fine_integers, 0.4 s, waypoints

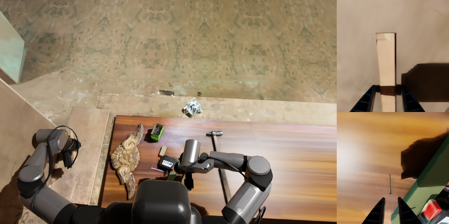R 281 -132 100, -5 -1 -100, -14 99 0, 16. L 372 497 23, 0 0 -100, -34 94 0, 30. Camera 53 -37 1326, 41 1 -91, 6 -100 2
28106,-13207,9964,2221,-30838,54,1607,37174,49686,2282,-5490,30915,-40,3038

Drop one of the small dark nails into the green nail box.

28163,-13436,6718,2200,-30905,-18,1559,37108,49264,7819,-5631,31003,-209,3100
